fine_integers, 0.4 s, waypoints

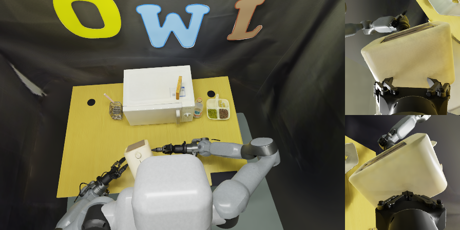R 323 61 210, 2 100 7, 3 -7 100, 0. L 277 200 211, 55 -79 27, 65 21 -73, 89. Camera 1 -41 1356, 42 -2 -91, -7 -100 -1
32270,6116,21035,-501,-21388,-22873,0,27678,19982,21120,745,14693,-15264,8940

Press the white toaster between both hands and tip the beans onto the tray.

32220,7332,21603,-1270,-20886,-22147,0,28596,19552,21643,-22,14912,-15831,8818
